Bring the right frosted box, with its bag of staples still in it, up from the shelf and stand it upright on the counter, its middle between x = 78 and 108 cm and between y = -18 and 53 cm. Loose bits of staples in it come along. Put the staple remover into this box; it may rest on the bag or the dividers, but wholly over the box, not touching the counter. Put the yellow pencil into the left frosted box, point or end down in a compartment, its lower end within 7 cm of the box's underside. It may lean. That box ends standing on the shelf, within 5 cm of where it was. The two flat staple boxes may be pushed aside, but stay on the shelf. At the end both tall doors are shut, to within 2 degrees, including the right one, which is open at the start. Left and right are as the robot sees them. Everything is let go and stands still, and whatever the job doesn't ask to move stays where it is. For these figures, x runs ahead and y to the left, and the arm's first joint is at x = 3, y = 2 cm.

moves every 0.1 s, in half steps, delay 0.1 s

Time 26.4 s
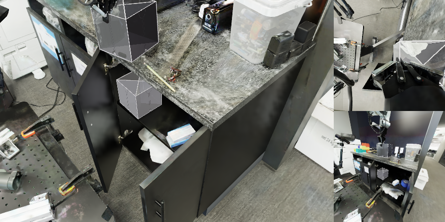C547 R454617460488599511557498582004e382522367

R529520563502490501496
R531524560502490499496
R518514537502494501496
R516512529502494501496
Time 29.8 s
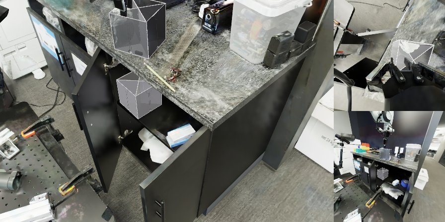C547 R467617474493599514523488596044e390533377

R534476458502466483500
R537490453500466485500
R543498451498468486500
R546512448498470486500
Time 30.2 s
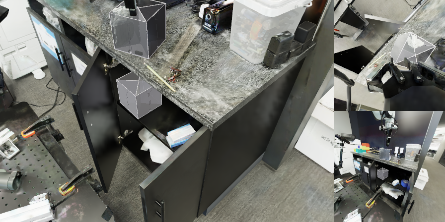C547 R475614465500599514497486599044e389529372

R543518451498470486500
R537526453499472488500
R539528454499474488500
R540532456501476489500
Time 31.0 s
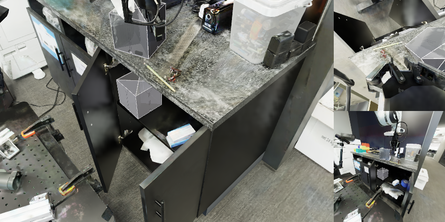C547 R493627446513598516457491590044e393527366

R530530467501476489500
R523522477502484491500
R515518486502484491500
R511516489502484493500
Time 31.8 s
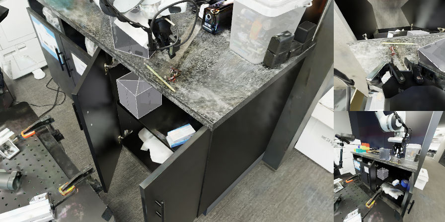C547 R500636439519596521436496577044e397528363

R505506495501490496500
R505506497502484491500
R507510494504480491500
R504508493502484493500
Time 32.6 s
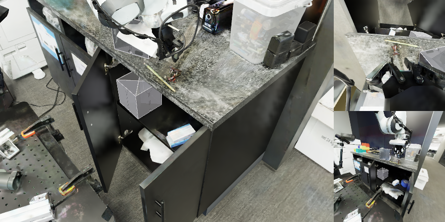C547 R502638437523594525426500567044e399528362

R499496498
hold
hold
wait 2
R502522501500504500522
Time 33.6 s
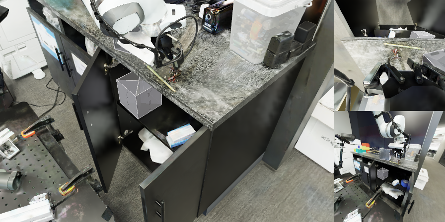C547 R503648438524594524430500572066e401532365

R507514504
R505516505
R506516507
R506520507
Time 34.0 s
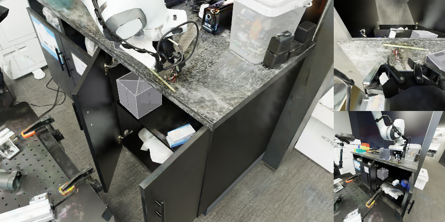C547 R503651438524594523431500572066e403534366

R508518508501502498500
R506514507
R504514507
R506516507
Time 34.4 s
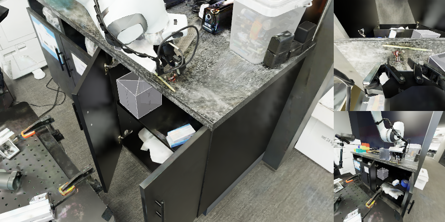C547 R504654439525594523431500573066e404537368

R506510507
R503504503
R501500504
hold
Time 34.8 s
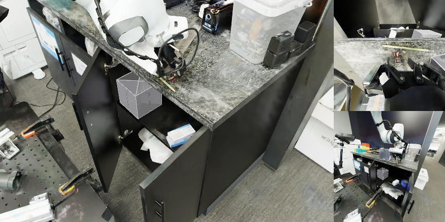C547 R505655440525594523432500573066e404538368

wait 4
R502502499500500500460
R502502499500500500460
R502500499500500500460
R500498500500500500460
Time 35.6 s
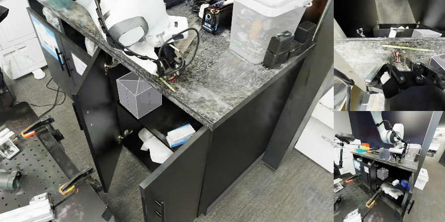C547 R505656440525594523432500573044e404538368

R499480502500504500460
R497462505500506500462
R489432522498508501462
R482416532496510501462
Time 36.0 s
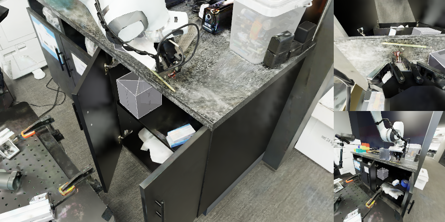C547 R505648442526594523434500575038e401535369

R479408545496512501490
R480410547496514501490
R482414548498514501490
R481416553498516501490
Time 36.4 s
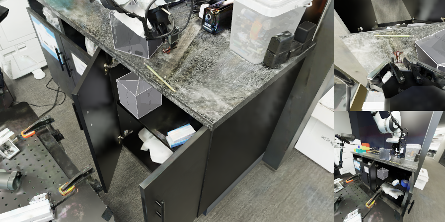C547 R500629453527594520441500581038e394531370

R475426554499516502490
R475434554497514503490
R476452548498512501490
R479464545498510501490
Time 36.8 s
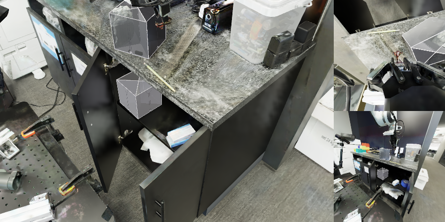C547 R494614466528595517450499587038e390531374

R477476544498510501490
R476476548498510501490
R472480549498510499490
R468486550498510499490
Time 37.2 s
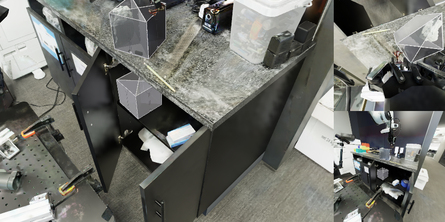C547 R488610475528595515455499589038e388533378

R470490550499510498490
R472492549500510500490
R486496526
R487500522498504499490
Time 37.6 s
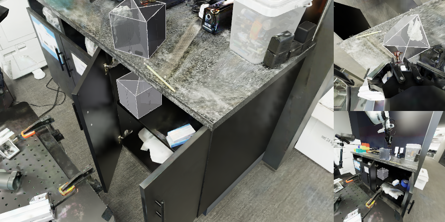C547 R482609485529595513460499592038e387537383

R487500522499506498490
R479500529499506498490
R487498520
R497500511499504498490
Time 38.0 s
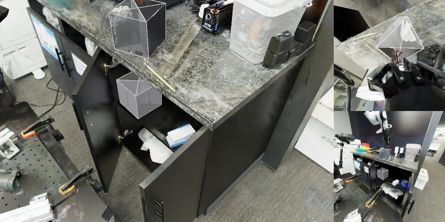C547 R478609490530595513463499593038e386540385

R496500509
R491504513499504498490
R492502510
R496500509499504498490
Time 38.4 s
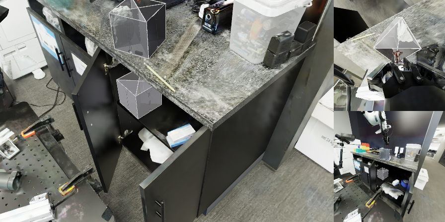C547 R477610493531594513464499593038e385542387

R496500509499506498490
R496500509
R497500505
hold
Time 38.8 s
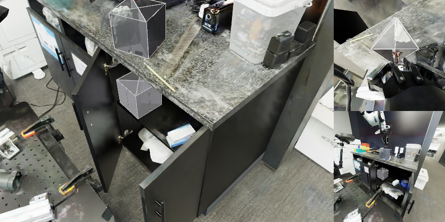C547 R476610495531594512466499594038e385543388

R505498495
R501498498
hold
hold
hold
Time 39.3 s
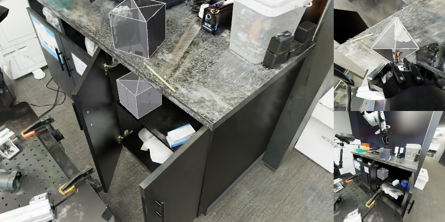C547 R476610494532594512467500594038e385543388

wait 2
R501512496
R502522493
R503526495
R500512500
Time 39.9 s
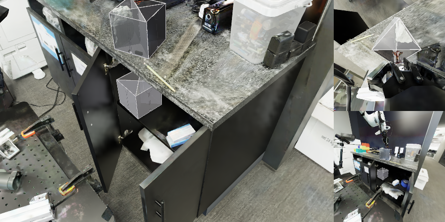C547 R477614493532594511467500594038e385543388

R498506501
R498510501
R500516500
R501516502
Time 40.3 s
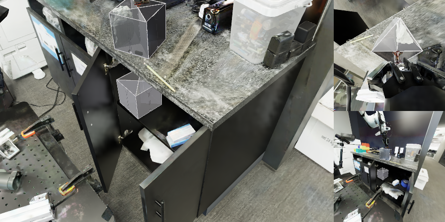C547 R476615493532594511467500594038e385543388

R501516502
R500510500
R501504502
hold
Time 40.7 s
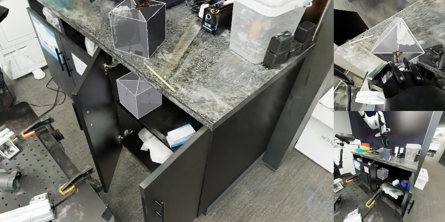C547 R476617493532594511467500594038e385543388

hold
hold
hold
R500502500500498500524
R500502500500498500524
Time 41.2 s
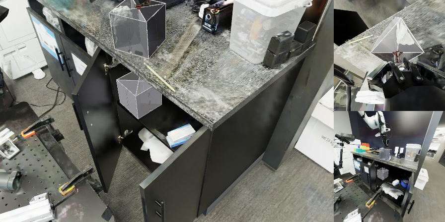C547 R476617493532594511466500594038e385543388

R500502500500500500524
R500500500500500500517
R493480498500500500508
R486462495
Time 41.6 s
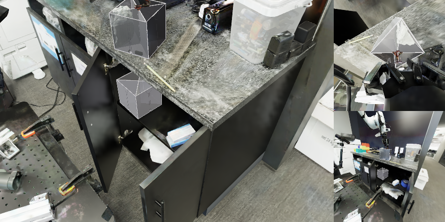C547 R476617493532594512466500594062e385542388

R490454478502508506500
R500464463503518512500
R516478450504526515500
R518482445505528519500
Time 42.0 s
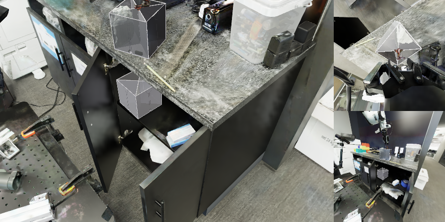C547 R476608487527596510478495597061e385538384

R518492443505530519500
R519500441505530519500
R520514443505528517500
R520520445505526517500
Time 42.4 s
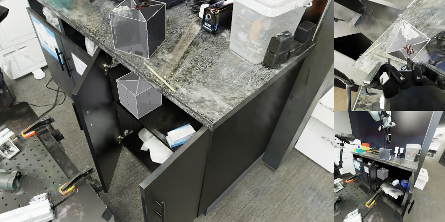C547 R481609473514599509504490599061e389535380

R521524447504526515500
R521528447504524515500
R519532449504520514500
R521532449505520511500
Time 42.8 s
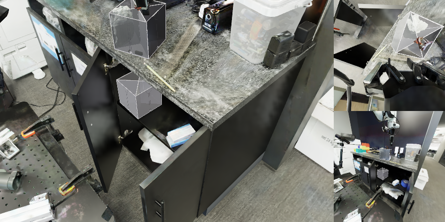C547 R485614463506599510520489597061e391534377

R522532451505520511500
R520532453505518511500
R522534453503518512500
R524534452503518510500
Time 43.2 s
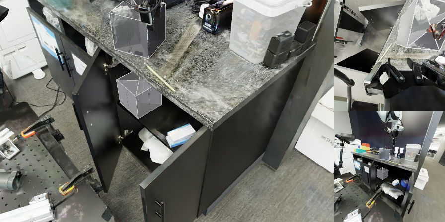C547 R490621452500599512535489593061e395534374

R522536453503518510500
R523536454505518511500
R523536454505518511500
R525538454505516509500
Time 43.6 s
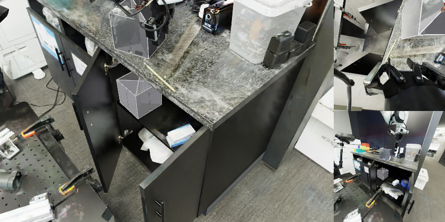C547 R495628442494599515548490587061e398535371

R522538457503518510500
R522536457505518511500
R525536454506520513500
R522532459505518511500
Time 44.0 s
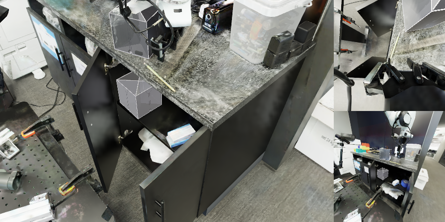C547 R500636432489598518561492579061e403537369

R514520475502512508500
R507516488502512508500
R508516485502514508500
R513518478504512507500
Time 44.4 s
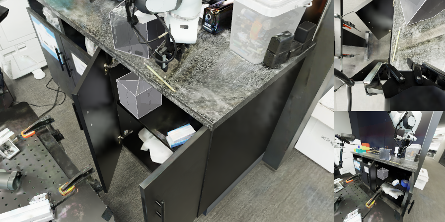C547 R502640427485597521569495572061e406539368

R510514483503510505500
R504508493502508506500
R501506498
R505508497502508506500
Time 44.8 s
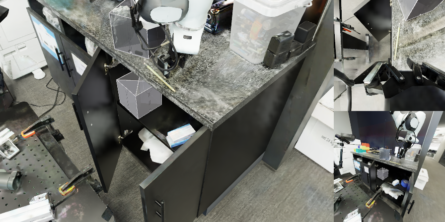C547 R504643424483596523573497568061e408541366

R507508494504514507500
R506510490505514509500
R504510493505514509500
R502506499502510506500
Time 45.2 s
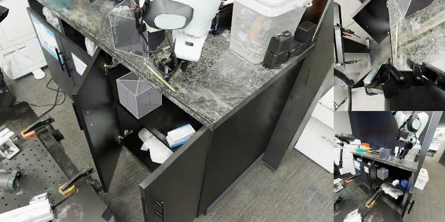C547 R505645422480594527580500560061e410542366

hold
hold
hold
hold
